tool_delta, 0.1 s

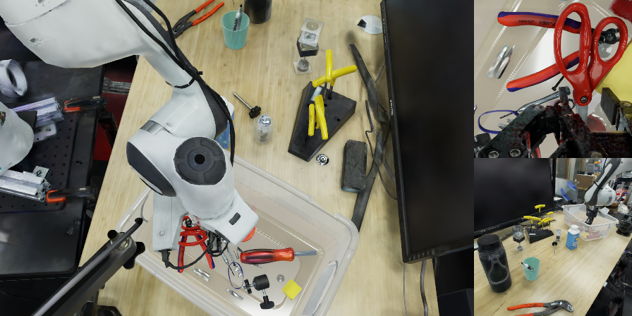R -43 789 227, 0 100 0, -6 0 100, 40. Camera 815, 0 89 45, 100 0 0

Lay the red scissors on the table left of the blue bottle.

R500500500500500500460
